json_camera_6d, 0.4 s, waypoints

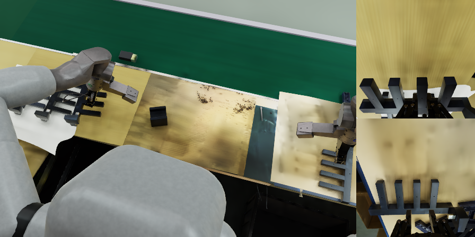R 528 123 998, 24 51 83, 32 -85 43, 31. L -320 -60 1112, -34 38 86, -14 88 -45, 14. Camera 1025, 0 -45 -89
{"right": {"position": [0.528, 0.123, 0.998], "rotation": [-0.917, -0.160, 0.365, 0.318, -0.847, 0.427], "gripper": 0.031}, "left": {"position": [-0.320, -0.060, 1.112], "rotation": [0.928, 0.278, 0.248, -0.145, 0.882, -0.449], "gripper": 0.014}}

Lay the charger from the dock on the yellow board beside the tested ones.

{"right": {"position": [0.529, 0.125, 1.000], "rotation": [-0.917, -0.159, 0.366, 0.318, -0.846, 0.427], "gripper": 0.032}, "left": {"position": [-0.329, -0.060, 1.117], "rotation": [0.902, 0.340, 0.266, -0.199, 0.875, -0.441], "gripper": 0.000}}
